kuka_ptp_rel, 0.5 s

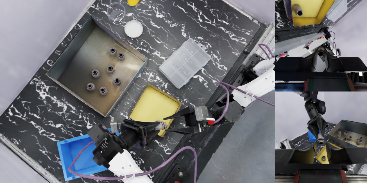R joints 78 93 36 66 34 0, 184 104 214, 71 69 13, 70 -71 -8, 38. L joints -7 96 78 -84 48 -33, 216 140 210, -23 -73 -64, 59 -63 51, 27. Camera 274 166 1027, 8 -11 -99, -80 -59 0

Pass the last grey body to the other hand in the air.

R: PTP_REL {A1 0.11, A2 0.11, A3 -0.21, A4 0.57, A5 -0.11, A6 -0.25}
R: GRIP(0.0)
L: PTP_REL {A1 0.01, A2 -0.01, A3 0.00, A4 -0.16, A5 -0.07, A6 -0.21}
L: GRIP(0.0)
